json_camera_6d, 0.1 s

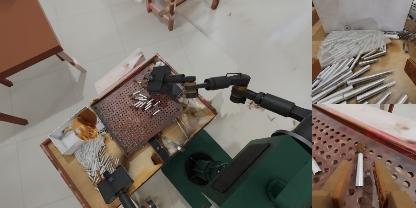R -65 -125 992, -78 -4 63, 25 -93 25, 19. L -248 304 892, -62 -58 53, 76 -63 20, 72. Camera 1016, 0 -26 -96
{"right": {"position": [-0.065, -0.125, 0.992], "rotation": [-0.575, -0.354, -0.738, 0.252, -0.934, 0.252], "gripper": 0.019}, "left": {"position": [-0.248, 0.304, 0.892], "rotation": [-0.219, -0.523, -0.823, 0.756, -0.625, 0.196], "gripper": 0.072}}

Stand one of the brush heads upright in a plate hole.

{"right": {"position": [-0.069, -0.121, 1.009], "rotation": [-0.580, -0.353, -0.734, 0.259, -0.934, 0.245], "gripper": 0.019}, "left": {"position": [-0.248, 0.302, 0.891], "rotation": [-0.219, -0.523, -0.824, 0.756, -0.625, 0.196], "gripper": 0.072}}
